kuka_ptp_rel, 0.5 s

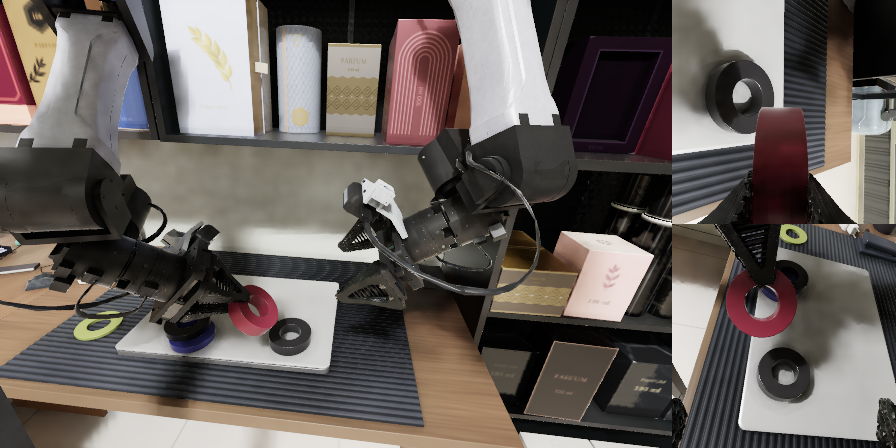R joints 24 176 58 66 -47 -58, 259 19 195, 8 83 -55, 97 5 23, 94. L joints 18 189 55 63 50 -3, 242 171 139, 44 -67 -60, 1 -67 75, 22. Camera -81 11 398, 92 7 -38, 9 -100 4

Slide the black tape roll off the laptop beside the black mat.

R: PTP_REL {A1 2.52, A2 3.20, A3 4.94, A4 -0.64, A5 0.35, A6 1.13}
L: PTP_REL {A1 -1.14, A2 3.28, A3 4.09, A4 0.57, A5 2.99, A6 -0.43}
L: GRIP(10.8)
